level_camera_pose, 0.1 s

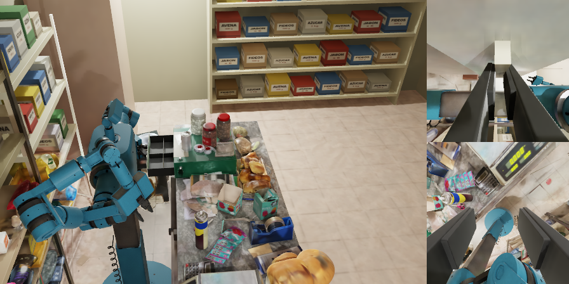R -255 1071 1039, 28 96 3, -60 20 -78, 43. L -417 1471 1929, 65 0 -76, 0 -100 0, 8. Camera 1530, 0 58 81, 100 0 0
R436768510528596503440520422043 L396868732565500424500400500008

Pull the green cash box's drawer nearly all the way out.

R436768510527596503440520422042 L394868732564500424500400500000
